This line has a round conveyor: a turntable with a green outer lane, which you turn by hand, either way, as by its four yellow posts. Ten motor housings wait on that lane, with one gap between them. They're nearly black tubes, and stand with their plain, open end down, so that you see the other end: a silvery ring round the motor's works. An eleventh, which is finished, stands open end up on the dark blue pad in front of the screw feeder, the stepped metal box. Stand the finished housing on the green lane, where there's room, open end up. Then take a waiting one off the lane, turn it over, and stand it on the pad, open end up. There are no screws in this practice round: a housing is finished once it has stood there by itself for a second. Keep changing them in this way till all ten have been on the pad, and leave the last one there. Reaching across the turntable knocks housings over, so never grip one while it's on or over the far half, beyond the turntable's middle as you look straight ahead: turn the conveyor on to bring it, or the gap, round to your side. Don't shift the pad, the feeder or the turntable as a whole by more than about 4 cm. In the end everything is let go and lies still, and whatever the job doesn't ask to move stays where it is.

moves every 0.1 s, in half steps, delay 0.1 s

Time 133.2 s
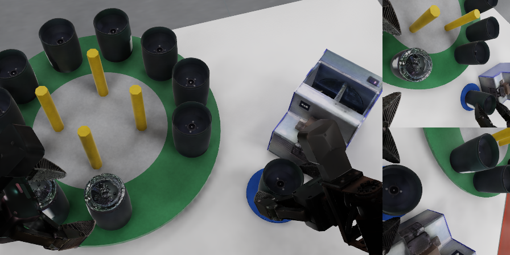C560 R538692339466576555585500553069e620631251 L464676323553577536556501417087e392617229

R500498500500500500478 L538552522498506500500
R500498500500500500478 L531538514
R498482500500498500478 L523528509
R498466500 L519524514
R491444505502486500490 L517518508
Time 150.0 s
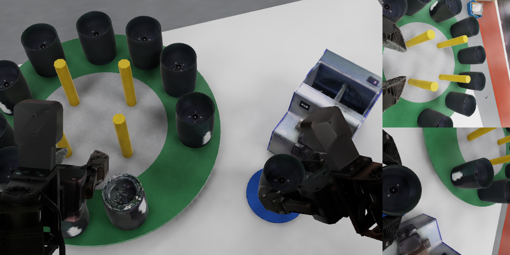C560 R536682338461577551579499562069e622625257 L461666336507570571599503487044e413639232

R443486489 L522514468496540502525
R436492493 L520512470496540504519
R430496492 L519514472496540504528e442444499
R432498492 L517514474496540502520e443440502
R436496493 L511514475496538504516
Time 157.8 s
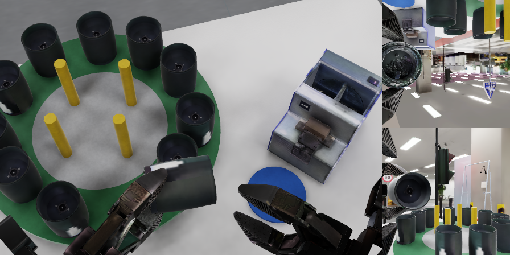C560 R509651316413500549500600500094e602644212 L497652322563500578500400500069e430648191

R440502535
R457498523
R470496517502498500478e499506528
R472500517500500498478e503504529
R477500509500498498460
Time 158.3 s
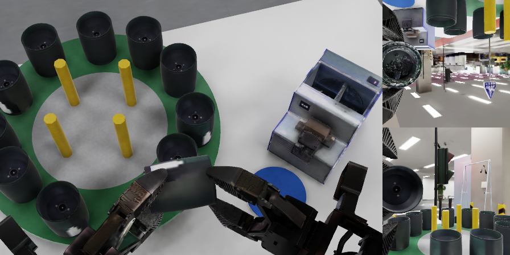C560 R499652322413500549500600500081e597647218 L497652322563500578500400500069e430648191

R488500501500498500465
R498500502500500500476 L500500500500500500505
R498500500500500500478
R498500500500500500478 L496500496500500500519
R498500500500500500478e511496505 L495500491500500500518
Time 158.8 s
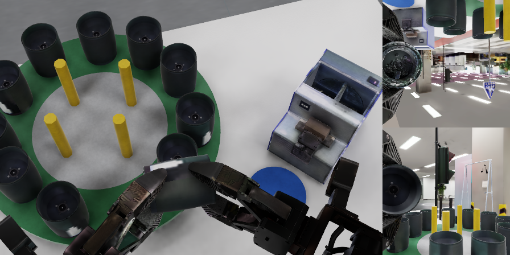C560 R498652322412500548500600500069e598648221 L497651322563500578500400500071e429647189

R504500502503498494490e519494510 L479500473500500500515
R508498503505496489490 L465504458500500500507
R521498510511496477490 L457506453
R532500516516494470490 L459506455
R544496519518494466490 L468506466
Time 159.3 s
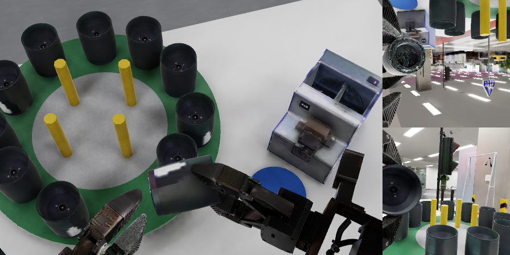C560 R502654324412511546515599505069e604645225 L489651313563499578499400499087e425643183

R550496522516494464490 L474506477
R550500524516492464490 L472504481
R550500524518492464490 L468504480
R552510524518492464490 L463506476
R552518524516492464490 L459506473
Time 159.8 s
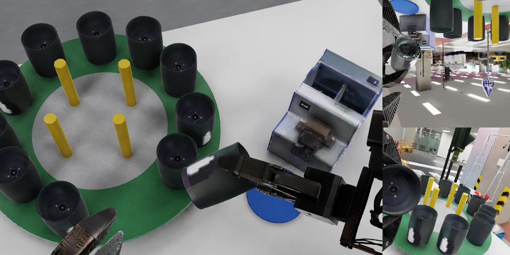C560 R514657329416534543546587520069e615638234 L482650308563499578499400499087e420637177

R553530526516492462490 L459508473
R553538526516494462490 L463506476
R548546524516494464490 L468506480
R542550519514492465490 L474506485
R525532511508494481490 L483506490
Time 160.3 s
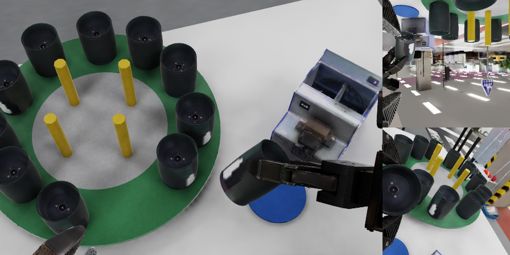C560 R528668334429555544570562534069e622631241 L473650302563499578499400499087e417631172

R521534510510496479490 L489506493
R529550513514494469490 L489506493
R527552511514492463490 L491506495
R523546511514492463490 L494506497
R513538508516490466490 L496504498
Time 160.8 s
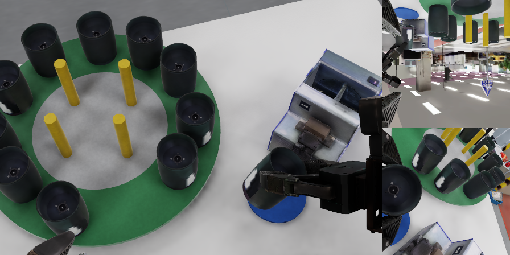C560 R535681337444568547582537543069e623629245 L471651301563499578499400499087e416629171

R509534505516490466490 L498504498
R506530503516490464490
R500526502514490463490
R494518501511492473490
R492512501510494483490
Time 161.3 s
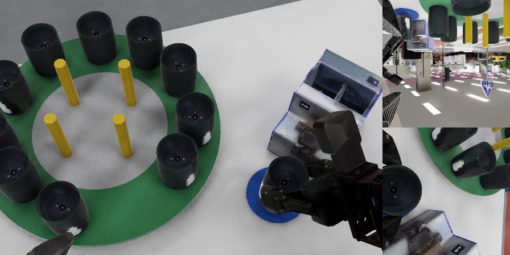C560 R538690338464577553585504552069e621630250 L471651301563500578500400500087e415629171

R496510502505498491490
R494508499
R496502502502500500504
R500502502
R500500500500500502519
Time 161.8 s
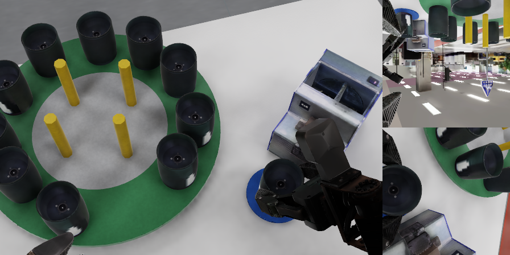C560 R538692338467577554585499553069e620631252 L471651301563500578500400500087e415629171

R498500500500500502519
R502494496500500500515
R505490491500500500507
R512472481
R520458470
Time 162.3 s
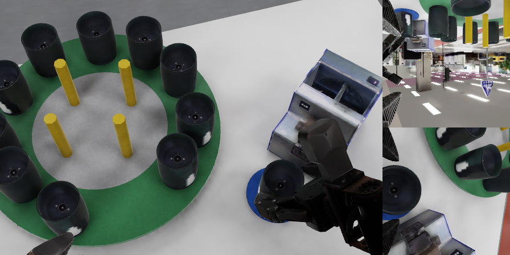C560 R539689336466577554585500553087e622629250 L471651301563500578500400500087e415629171

R524448465
R524448465
R520454468
R512472481
R510478483
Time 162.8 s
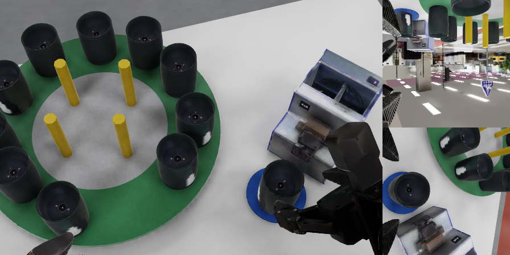C560 R544678329466577555585500553087e628622246 L471651301563500578500400500087e415629171

R510478481
R510478483
R508482487
R505484489
R505488493
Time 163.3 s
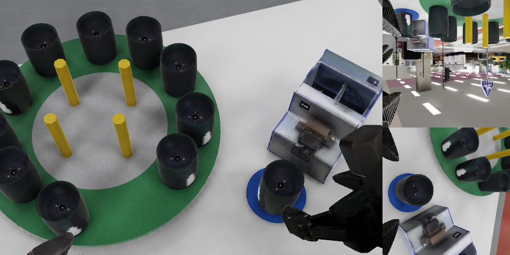C560 R546674325466577554585500553087e631618243 L471651301563500578500400500087e415629171

R505490493
R503488490
R503488490
R503490492
R500494496
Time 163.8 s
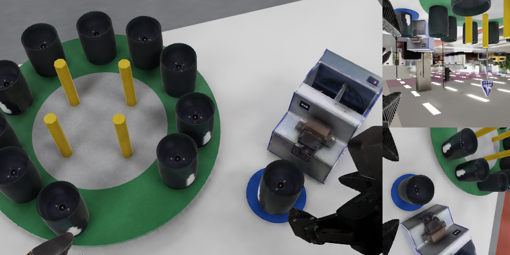C560 R547671324466577555585500553087e633616242 L471651301563500578500400500087e415629171

hold
hold
hold
hold
hold
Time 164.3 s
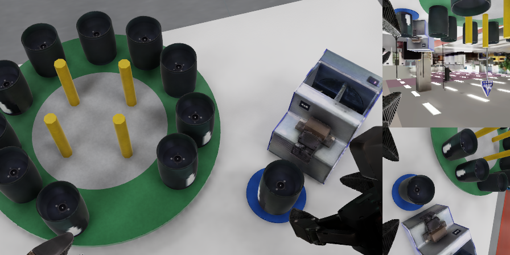C560 R547671324466577554585500553087e633616242 L471651301563500578500400500087e415629171

hold
hold
hold
hold
hold
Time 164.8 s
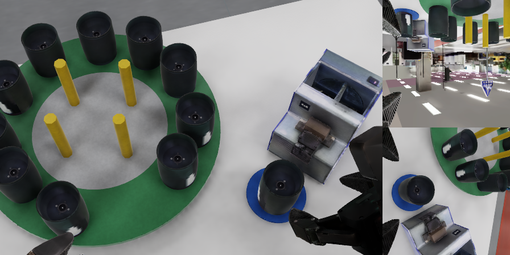C560 R547671324466577554585500553087e633616242 L471651301563500578500400500087e415629171

hold
hold
hold
hold
hold
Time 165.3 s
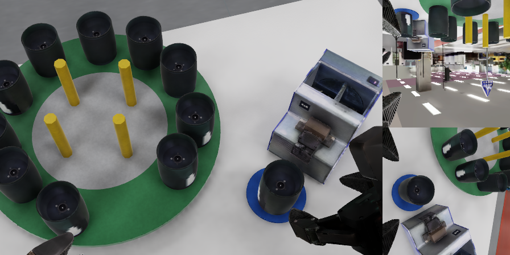C560 R547671324466577554585500553087e633616242 L471651301563500578500400500087e415629171

done
